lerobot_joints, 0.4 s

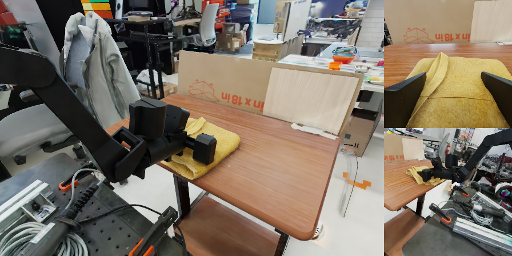R joints -6 132 59 56 -10 -2, 553 -25 32, 95 8 -29, 8 -100 -2, 86. Camera 205 -332 341, 62 57 -53, 64 -76 -6
{"j1.pos": -5.7, "j2.pos": 131.9, "j3.pos": 58.9, "j4.pos": 56.1, "j5.pos": -9.9, "j6.pos": -2.1, "grip.pos": 100}

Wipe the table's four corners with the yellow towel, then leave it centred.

{"j1.pos": -8.9, "j2.pos": 132.5, "j3.pos": 59.9, "j4.pos": 55.0, "j5.pos": -11.6, "j6.pos": -3.1, "grip.pos": 100}
